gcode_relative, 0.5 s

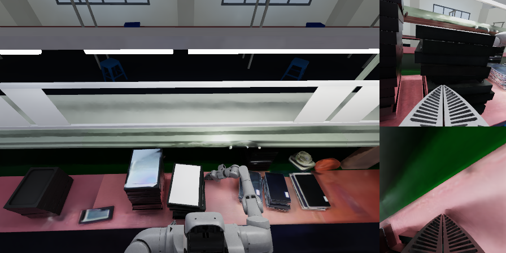R 527 -102 23, 20 58 -79, -39 -69 -61, 0. L 147 140 201, 91 -34 -25, -32 -94 12, 0. Camera -83 55 1399, 66 -2 -75, -2 -100 1

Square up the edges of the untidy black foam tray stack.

T1 G91 G1 X-3.3 Y4.8 Z0.4 A0.2 B0.1 C0.2 S0.0
T2 G91 G1 X17.3 Y33.0 Z-128.0 A-3.6 B21.0 C26.4 S0.0
